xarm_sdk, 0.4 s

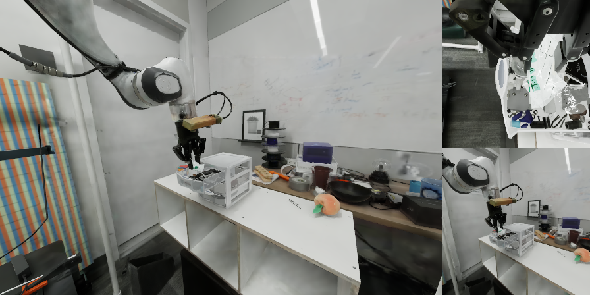R 549 4 190, 14 -1 -99, 99 -3 14, 31. Camera 214 -407 351, 76 63 -19, 63 -77 -3
arm.set_servo_cartesian([549.1, 3.5, 190.2, 172.2, 0.5, 88.0])
arm.set_gripper_position(302)

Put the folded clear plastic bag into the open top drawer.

arm.set_servo_cartesian([555.4, 2.2, 190.5, 172.3, 0.4, 88.1])
arm.set_gripper_position(3)
